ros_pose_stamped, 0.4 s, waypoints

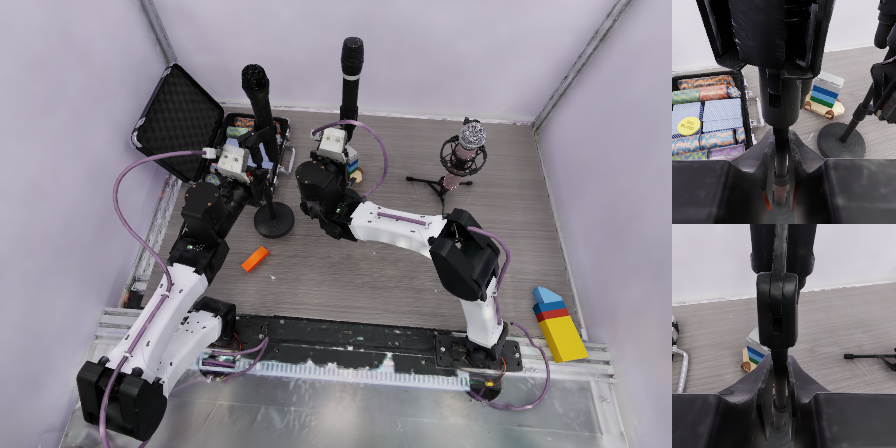R 391 50 229, 97 -25 -3, -25 -97 7, 12. L 307 226 257, 96 -29 -5, -29 -96 4, 11. Camera -165 33 912, 47 2 -88, 7 -100 1
right_pose: {position: {x: 0.3908, y: 0.0495, z: 0.2293}, orientation: {x: 0.716, y: -0.068, z: 0.686, w: 0.111}}
right_gripper: {position: 0.0115}
left_pose: {position: {x: 0.3069, y: 0.2256, z: 0.2567}, orientation: {x: 0.719, y: -0.090, z: 0.680, w: 0.115}}
left_gripper: {position: 0.0111}

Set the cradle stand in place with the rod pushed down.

right_pose: {position: {x: 0.3915, y: 0.0477, z: 0.2512}, orientation: {x: 0.707, y: -0.086, z: 0.696, w: 0.093}}
right_gripper: {position: 0.0000}
left_pose: {position: {x: 0.3073, y: 0.2256, z: 0.2601}, orientation: {x: 0.713, y: -0.091, z: 0.686, w: 0.115}}
left_gripper: {position: 0.0000}
